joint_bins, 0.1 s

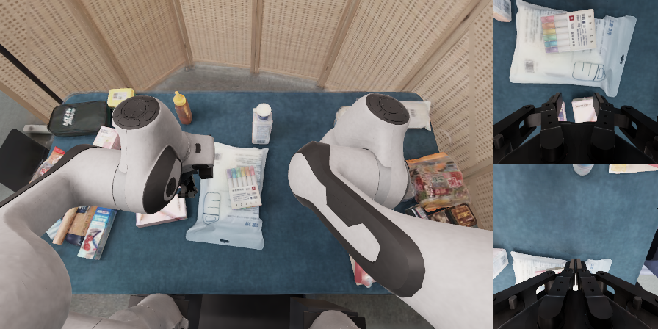R joints 12 -18 1 -152 15 131 40, 374 -128 202, -7 18 -98, -99 -15 5, 1. L joints -5 -25 -7 -159 -10 135 32, 360 165 202, 1 -7 -100, -99 -14 0, 45. Camera 152 5 862, 37 3 -93, 9 -100 0

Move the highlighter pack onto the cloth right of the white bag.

131 136 128 130 136 134 121 1 127 135 126 128 125 136 126 134
